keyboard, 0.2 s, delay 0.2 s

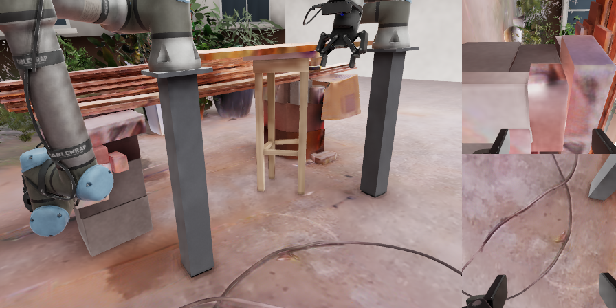R 317 103 995, -24 94 -24, -71 -1 70, 87. L -516 374 913, -29 0 96, 0 -100 0, 79. Camera 789, -2 35 94, 100 5 0

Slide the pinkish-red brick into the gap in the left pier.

L> w1
